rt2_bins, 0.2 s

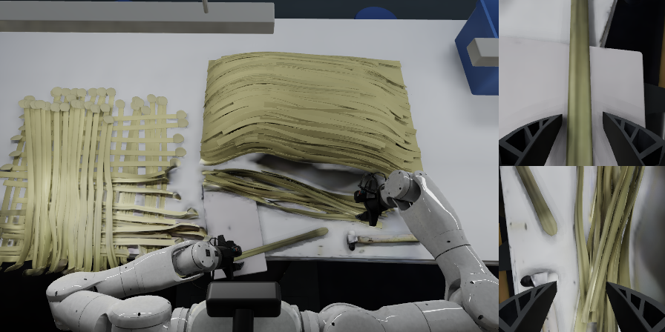R 360 -380 148, 3 26 -97, 99 -14 0, 49. L 213 32 25, 15 -49 -86, -96 -29 0, 50. Camera 56 -13 1200, 40 1 -92, 1 -100 -1

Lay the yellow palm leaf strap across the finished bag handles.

0 128 128 128 128 128 128 113 129 125 131 125 127 127 113
